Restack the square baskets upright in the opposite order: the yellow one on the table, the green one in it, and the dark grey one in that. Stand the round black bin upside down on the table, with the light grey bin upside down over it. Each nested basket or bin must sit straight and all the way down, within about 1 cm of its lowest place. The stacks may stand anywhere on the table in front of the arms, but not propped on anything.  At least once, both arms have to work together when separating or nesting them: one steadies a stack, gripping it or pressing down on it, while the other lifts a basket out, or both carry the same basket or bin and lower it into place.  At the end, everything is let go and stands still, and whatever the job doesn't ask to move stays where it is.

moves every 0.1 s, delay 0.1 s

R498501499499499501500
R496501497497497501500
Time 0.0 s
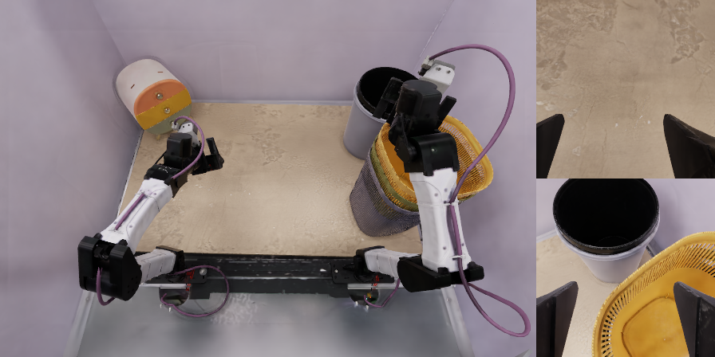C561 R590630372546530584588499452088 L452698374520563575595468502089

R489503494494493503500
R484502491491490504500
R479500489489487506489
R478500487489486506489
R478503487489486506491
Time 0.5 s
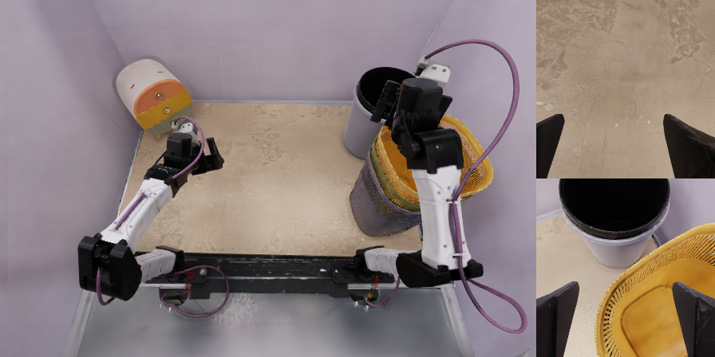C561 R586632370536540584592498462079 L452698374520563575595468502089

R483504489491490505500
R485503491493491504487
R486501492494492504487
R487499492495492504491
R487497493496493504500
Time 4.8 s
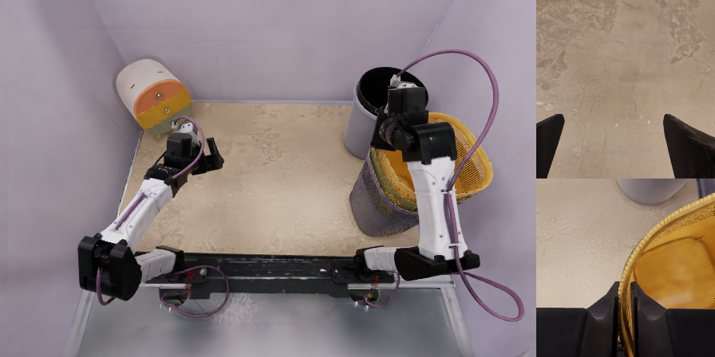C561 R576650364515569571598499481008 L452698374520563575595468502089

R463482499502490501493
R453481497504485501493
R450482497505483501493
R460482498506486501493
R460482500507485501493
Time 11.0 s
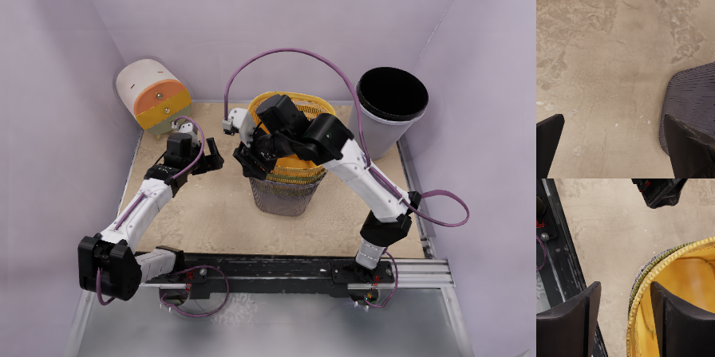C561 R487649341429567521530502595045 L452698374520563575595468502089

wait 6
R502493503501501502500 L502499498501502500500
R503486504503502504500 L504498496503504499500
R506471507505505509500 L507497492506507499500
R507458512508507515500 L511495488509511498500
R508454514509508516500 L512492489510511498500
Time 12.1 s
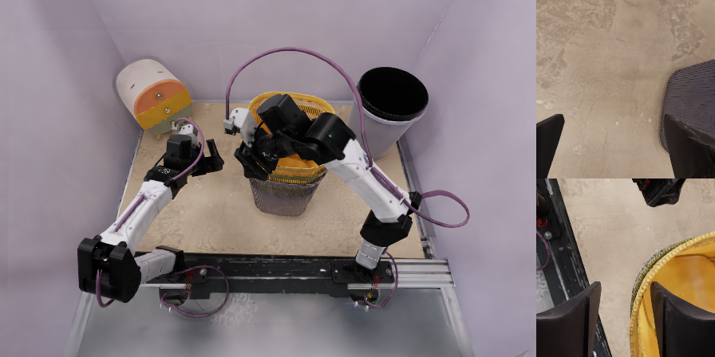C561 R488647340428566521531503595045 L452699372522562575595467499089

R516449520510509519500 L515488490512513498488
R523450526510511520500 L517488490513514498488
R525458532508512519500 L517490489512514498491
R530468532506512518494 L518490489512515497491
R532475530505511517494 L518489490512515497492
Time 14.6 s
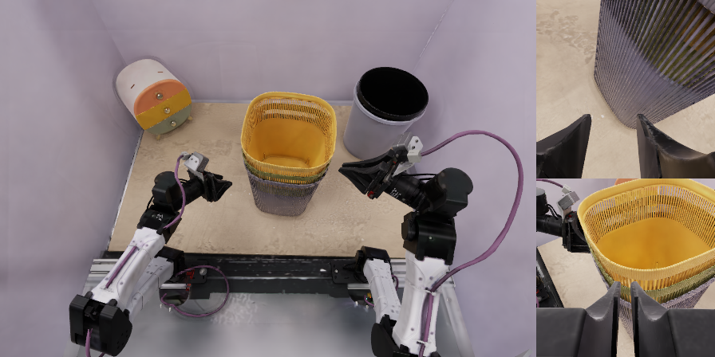C561 R544634330417497555555504583004 L469690353571520568571475434037

R510543506504501500500 L516491485511514498494
R511533508504504500500 L513492487510512499500
R509531508504503500500 L514492486510512498492
R507533509504502500500 L514493485511513498492
R507543511502502500500 L515494483511514498494
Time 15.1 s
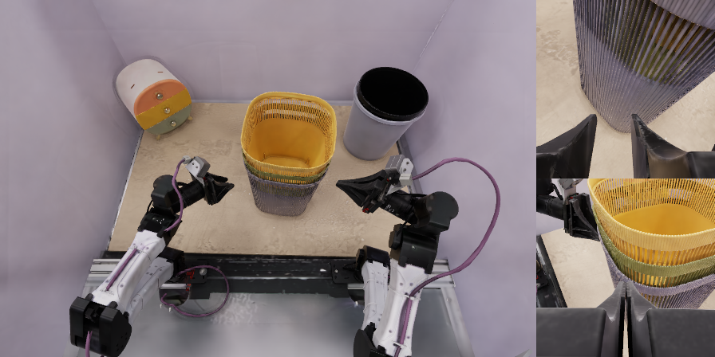C561 R544648327413496550550502587000 L472688350578513561562480424024

R508535513502503501500 L513494486510512499500
R505534514502504500500 L513492486511513498492
R503536515502505501500 L514492485511513498492
R502544516502505501500 L515493482512514498494
R504537519501507501500 L512494485509512499500
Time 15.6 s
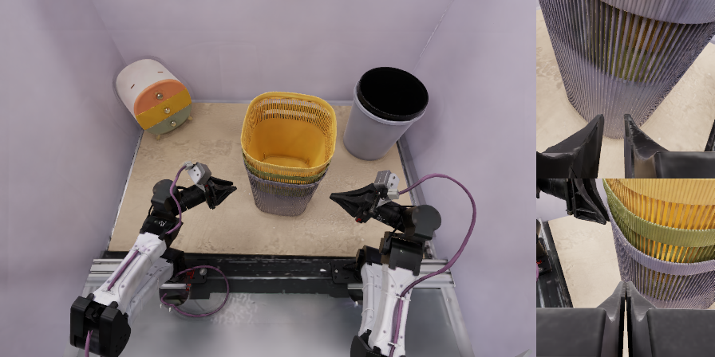C561 R542663324410496543543502590000 L476687346585505552552487416016

R504537523502509501500 L513494485510512499493
R502537524503510500500 L513495485510512498493
R499547523502509501500 L515497484511513498495
R496549526501511500500 L519504486510511498491
R494548531501513500500 L523510489509509499492
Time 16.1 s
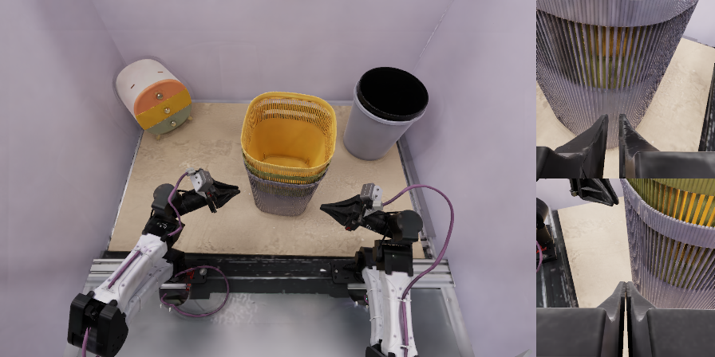C561 R538677324407495538537503593000 L480685342591498541541495409004

R495538532502514500500 L521512492507507499500
R495534539502517499500 L521514501506502499500
R496528545504519499500 L521512510506498498500
R497519551505518499500 L517508519505496498500
R499514555505518499500 L511503526505494498500
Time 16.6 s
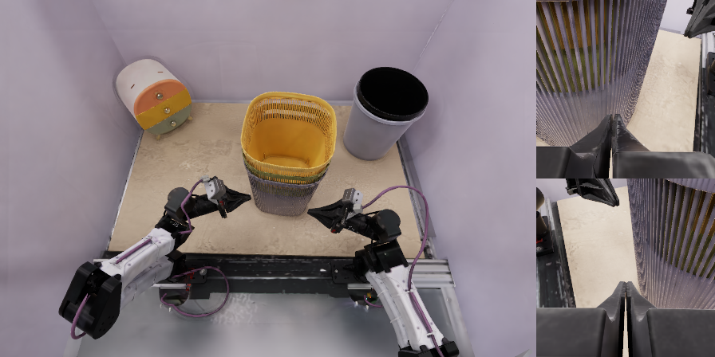C561 R531690328407498537536507593000 L490694340595500532532495405000

R502503562507519500500 L500494534506491498500
R502495563510518501500 L495483538509489497500
R501490564512516501500 L492480544509488497500
R501483565514516502500 L491480548508488497500
R504475561517517503500 L493483540507490497500
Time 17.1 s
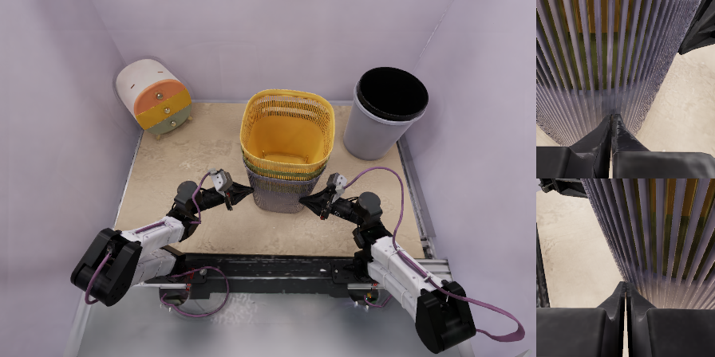C561 R527699343410506542543514589000 L489697352591501542542495409000

R505471564518518503500 L493483540507490497500
R506471565518518503500 L493483540507490498500
R506472564517517502500 L493483539507490498500
R506473567517518502500 L492484542506489498500
R507474568516519502500 L491485543506489498500
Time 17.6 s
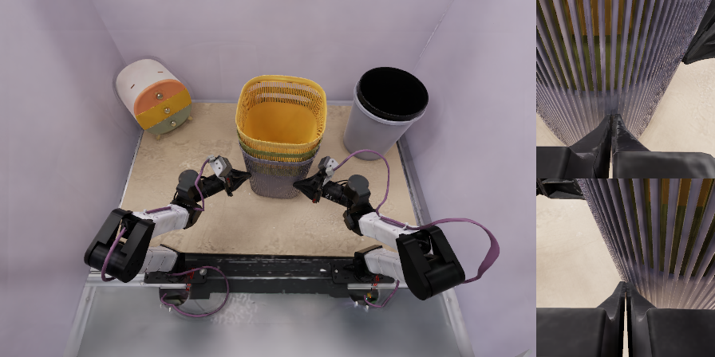C561 R523698358412505546547512588000 L486696364586500552551496414000

R509477561515518502500 L492487538505490499500
R509478561514519502500 L491487538505491499500
R510479558513519501500 L491486535506492499500
R515479549513519501500 L486486529505492499500
R520478541512520501500 L482485520505492499500
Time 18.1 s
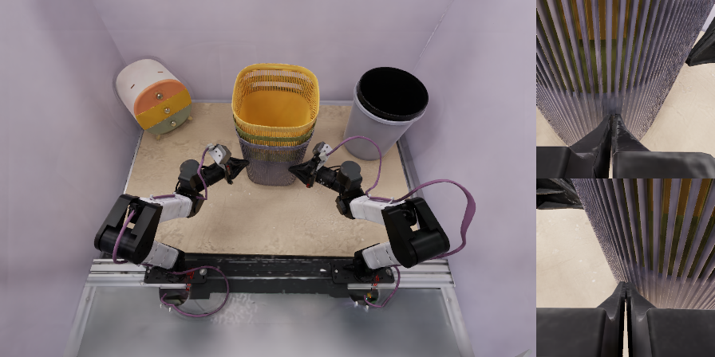C561 R520697371414503551551510585000 L483696376580500559559497420000

R533473525512520501500 L475477505505492499500
R541468515511520500500 L470471496505493499500
R553454515511522500500 L463458495504492499500
R559449516508522499500 L460455496501491500500
R558454520504521498500 L464456504499492501500
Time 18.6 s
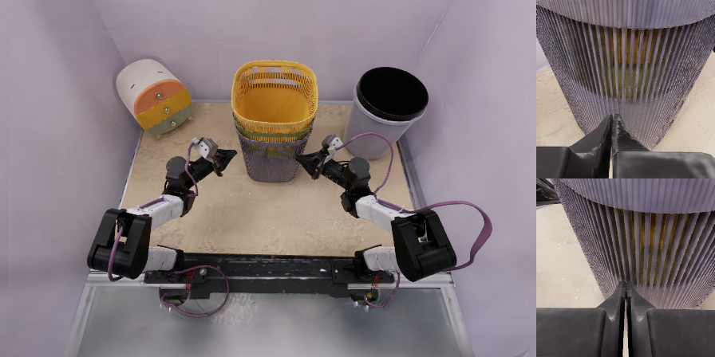C561 R530682373422494562562503579000 L471683378572493569569502428000

R553456526502519498500 L470452512499492501500
R547454531507518498500 L481447523505493501500
R543453532511516497500 L490447529509493501500
R539452532516515497500 L497447533514493501500
R538448533520515497500 L498446538517491501500
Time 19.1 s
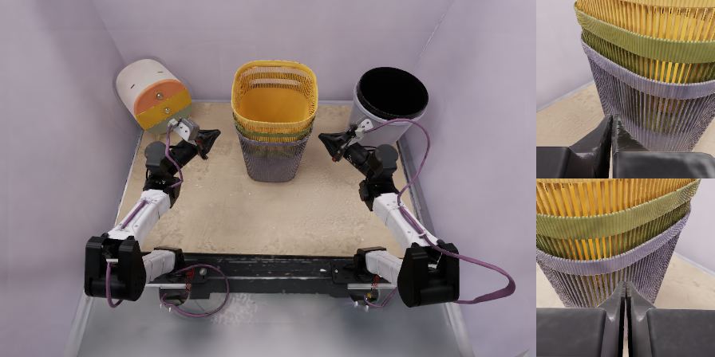C561 R544661381432487572573496568000 L463663385566487574575508434000

R532458530518514497500 L498453533516491501500
R528466526516513498500 L499457525515492501500
R523478519512511498500 L499468513511495500500
R520485515509510499500 L499477507508496500500
R518490513507509499500 L500484504506497499500
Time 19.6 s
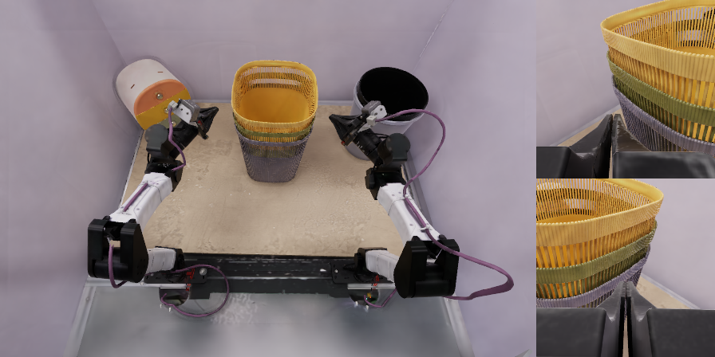C561 R548651386435479573576487563000 L462653394561479576579517441000

R517492513506509499500 L500487503505498499500
R517493513506509499500 L501487503504498499500
R517493513506509499500 L501488502504499500500
R515494511505508500500 L501490502503499500500
R512495508504506500500 L501492501
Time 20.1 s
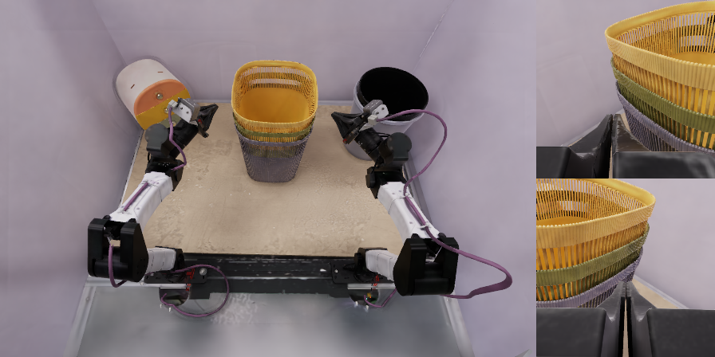C561 R551650388438478575578484560000 L462651395560477577580518443000

R507495504503504500500 L500496501
R504497502
hold
hold
R499502500
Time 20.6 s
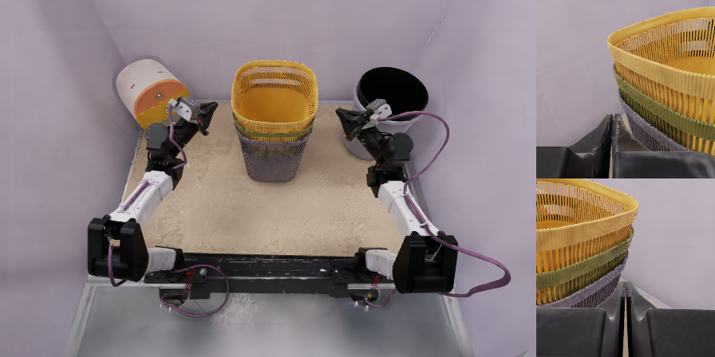C561 R553649389441475576580482557000 L463650395560476577580519443000

R499502500
R499502500
R499502500
R499502500
R499502500
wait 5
R497502503 L502501502
R494502506 L504501503
R486502513500498500500 L509502508500502500500
R480503519 L514504512501503501500
R472502522502497499500 L520504515501503501500
R470499522503497498500 L525503514502504501500
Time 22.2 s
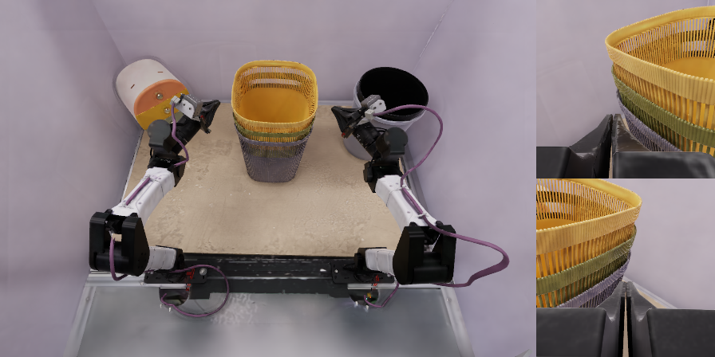C561 R548652395438479576579484560000 L466651399561477576579519442000

R471494516505497498500 L527499509503504501500
R473491510506497499500 L526495506504504501500
R475491504506498499500 L524495503503503501500
R476491501505498499500 L522494501503502501500
R480490500505498499500 L519495500502502501500
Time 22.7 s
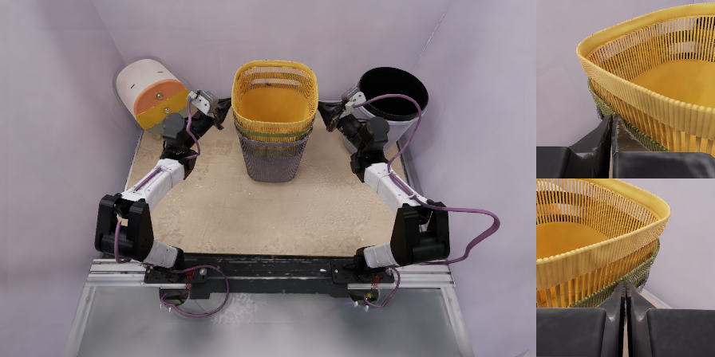C561 R539653400436479574577482561000 L474651402564477573577521439000

R477489498504496499500 L522495497502504501500
R476485495505494499500 L524492495502506501500
R474481492505493499500 L524489493502507501500
R476471489508491499500 L519483493503507501500
R476461487510491499500 L519472491505507501500
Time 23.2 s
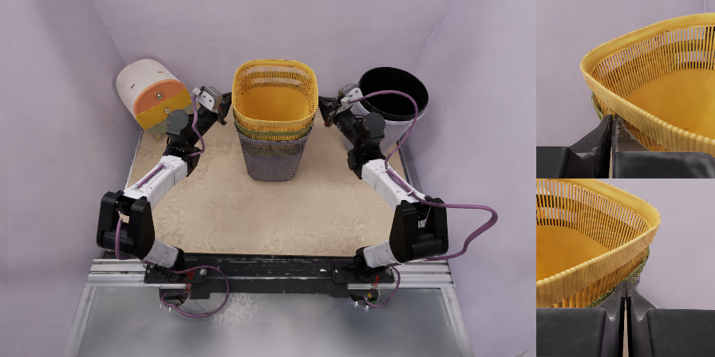C561 R538650403440478577580480557000 L475648404562476574578523442000

R476446486513490499500 L519455490509508501500
R479439486514491499500 L517439488513508501500
R480425485517491499500 L517425486516508501500
R480418484519491499500 L517419485518509501500
R480417484519491498500 L518419485518509502500
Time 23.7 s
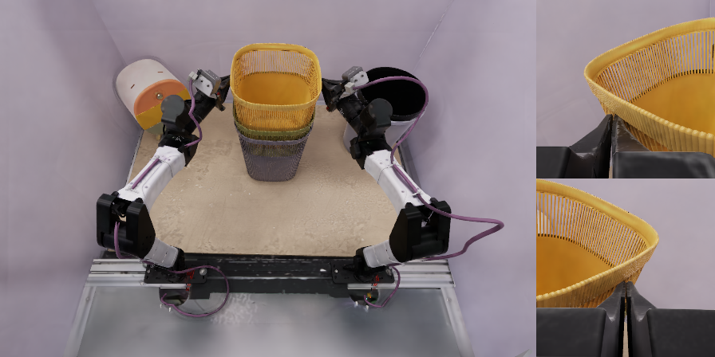C561 R537628404440468573580472554000 L476628406561467572579530446000

R480419484518491497500 L518423486517509502500
R480422485518491496500 L518427487516509503500
R480426485517490496500 L518428487516509504500
R481428487516491496500 L517428487516509504500
R482429487516492496500 L516430488515508505500
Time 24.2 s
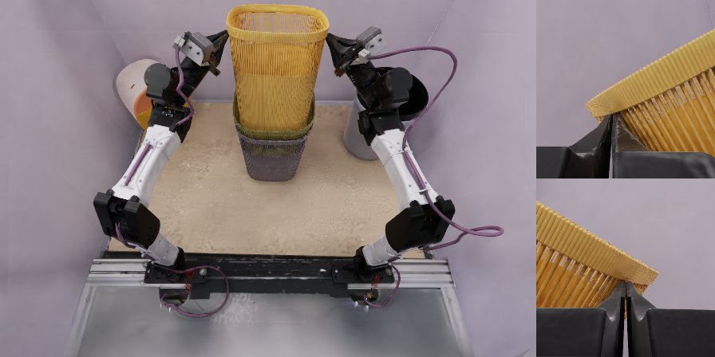C561 R537596404439452563580461546000 L476595406561451562579540454000

R483436480514491495500 L516439481512509506500
R483445473512491494500 L516449475510509507500
R482465461507490492500 L516471464504510508500
R482479453503490492500 L515485457501510508500
R483492457500490492500 L515499461498510508500
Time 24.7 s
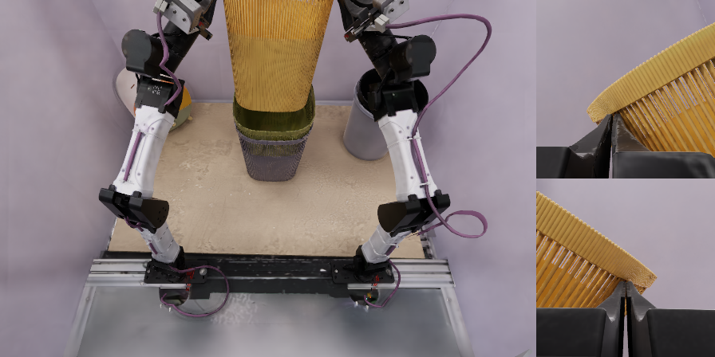C561 R536575399437445555578453542000 L476573400563443553578548460000

R483494447500490493500 L514501452497510508500
R483492436501489493500 L514501442498511507500
R483493431501489494500 L513502438498511507500
R484494429501489494500 L513502435498511507500
R484498432501489494500 L513504437497511507500
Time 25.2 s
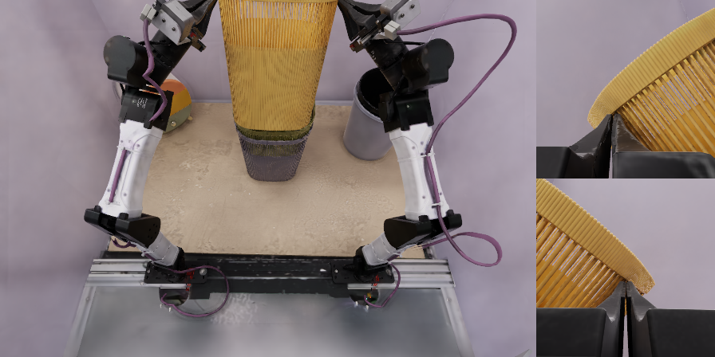C561 R536572384433450554574451546000 L475571384567447552574550456000

R484503440499490493500 L513508444496510507500
R484507444497490493500 L513513448495510508500
R484509447496490493500 L513515451494510508500
R485512449496490493500 L513518454493510508500
R486513449496490493500 L513518454493510508500
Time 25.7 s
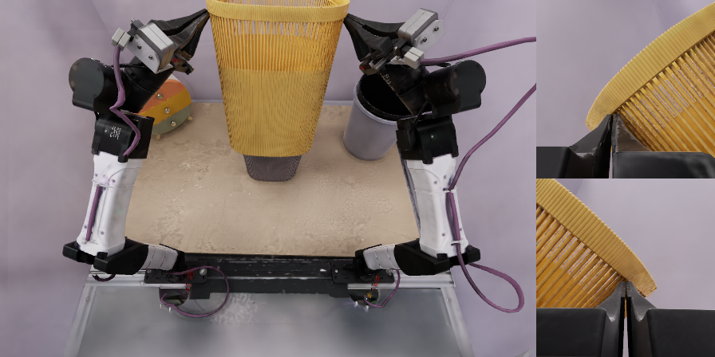C561 R535569363428453551570449550000 L474568363571450549570553453000

R486513450495491494500 L513520454492510508500
R486514453495491494500 L513521458492509508500
R487516457494491494500 L512524463491509507500
R489517462494492494500 L513526469490509507500
R489517468495492494500 L513527477490508507500
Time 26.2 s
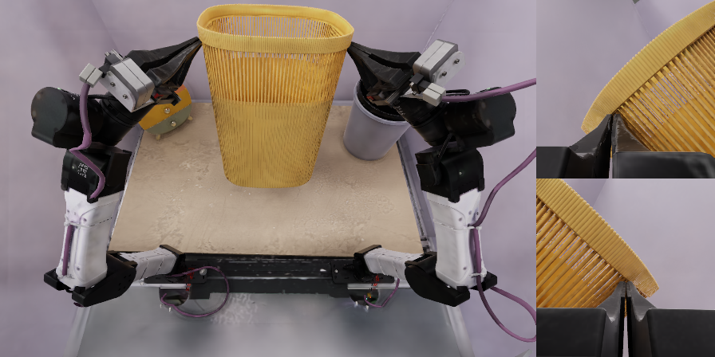C561 R533570345424457549565448556000 L473568344575453546566554448000

R491514475496493495500 L513526485491507507500
R492513480497494496500 L512525490492506506500
R495511484498496497500 L511526496492504506500
R498511486498497498500 L507525498493503505500
R501511489 L506525501493501505500
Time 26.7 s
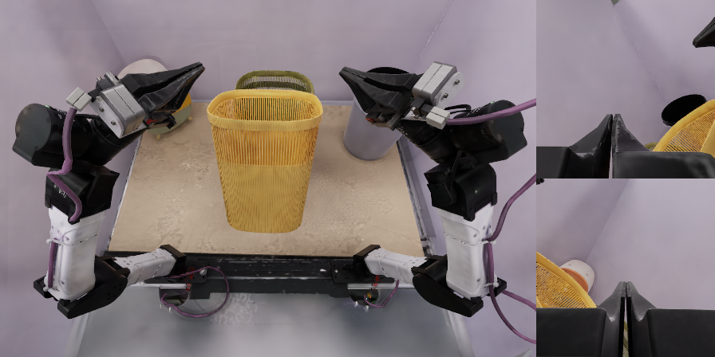C561 R531574337419462544558448562000 L476571336581459543559554440000

R501513493497500499500 L503522500494500504500
R498514498496500498500 L503518500495500503500
R497517503495500498500 L502520503494500503500
R498518504495500498500 L503522506493499503500
R498517503496500498500 L504522507493499503500
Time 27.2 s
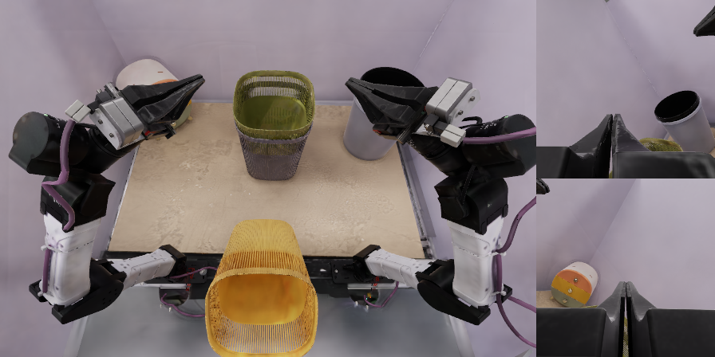C561 R532574333418462543558448563000 L475574333581460542558554439000

R497515505496500498500 L504519508494499503500
R497511503497500499500 L504516508494499502500
R497510504 L504515509495499502500
R497510504497500499500 L505515510495499502500
R497510505497500499500 L505515509495500502500
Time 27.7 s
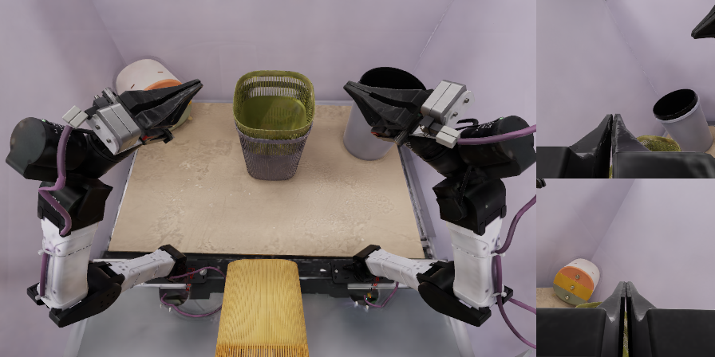C561 R532576333418463544557448563000 L474575332581461543558554439000

R497509504 L504512508496500502500
R498505503 L502507504497500501500
L500503501
R501499499
R501498498
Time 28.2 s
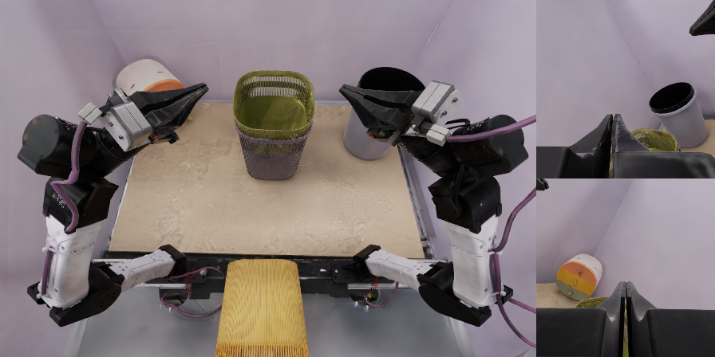C561 R531578335418465545557449564000 L475578334582464544557553437000

R501499498
R500499499
hold
hold
hold
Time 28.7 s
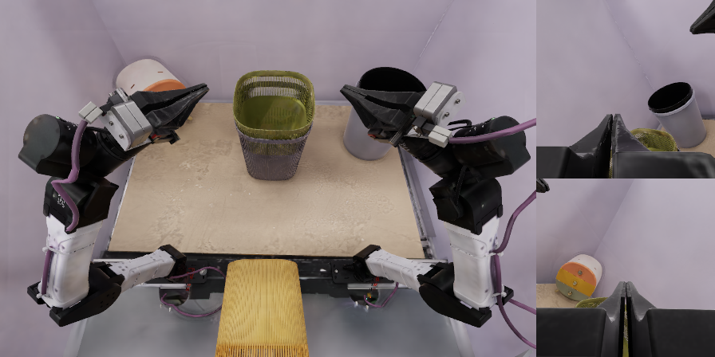C561 R532578334418465545557449564000 L475578334582464544557552436000

R496503499499499499500
R494507497498497499500
R486517492495492497500
R480527491492489495500
R475533486490486494514
R472537482489484493507
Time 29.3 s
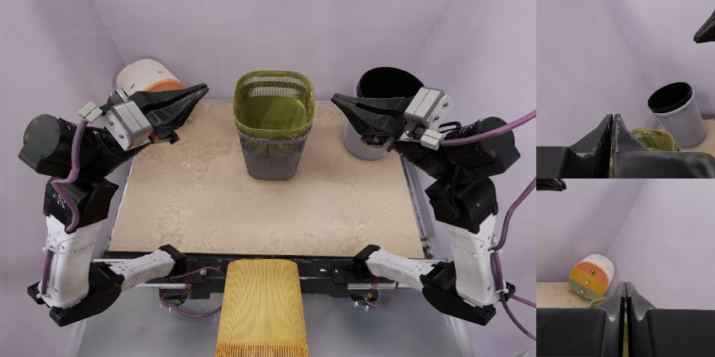C561 R527584332413470539550452572001 L475578334582464544557552436000

R476533483490485494506
R478533481490485494500
R479534479490484494500
R480531477491484494505
R480533474490484493508
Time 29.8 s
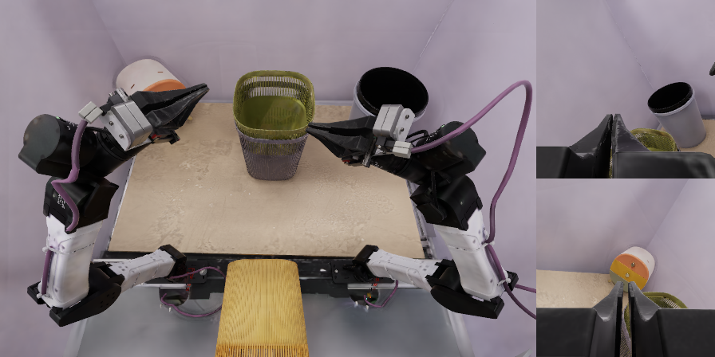C561 R518597326406481527532460586005 L475578334582464544557552436000

R481533472490484493507
R483532472491484493500
R484534471491484492505
R486534470491484492505
R487533469491484493500
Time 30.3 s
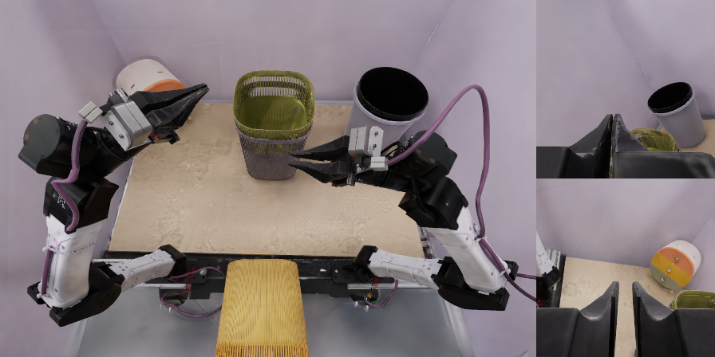C561 R511608317401491511513468594015 L475578334582464544557552436000

R488532466491483492500
R489529463492482493500
R491524464493483494500
R492522460493482494508
R493518457494481495508
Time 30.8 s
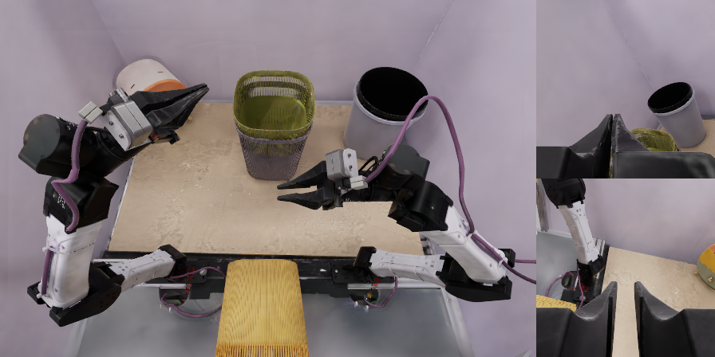C561 R506620305400500493493478597017 L475578334582464544557552436000

R495514458495482496506
R496514456495481496505
R498512455495481497505
R499509457496481497500
R502508456496481497505
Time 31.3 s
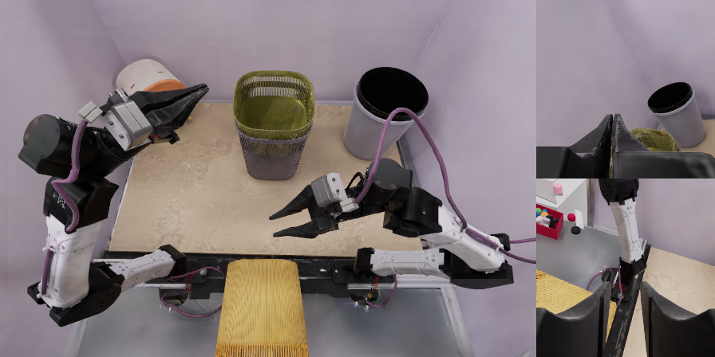C561 R503625289405504470470486594027 L475578334582464544557552436000

R504506455496480498505
R503508457496481498500
R505510455496480497505
R507507455496480497505
R508505457497481498500
